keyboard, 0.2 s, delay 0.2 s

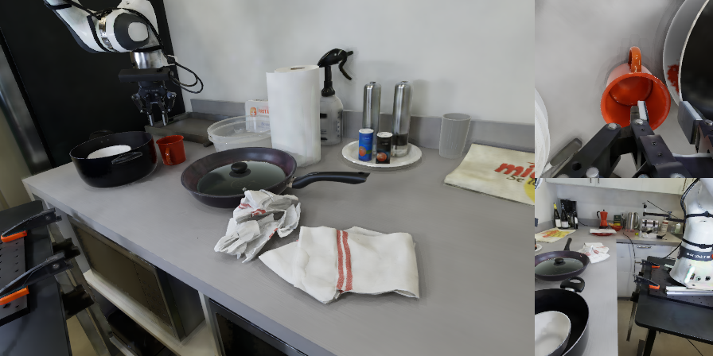R -374 247 984, -7 100 2, -99 -7 -8, 34. Camera 398, -4 44 90, 100 9 0

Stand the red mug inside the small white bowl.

> d8 w3 e1 z5
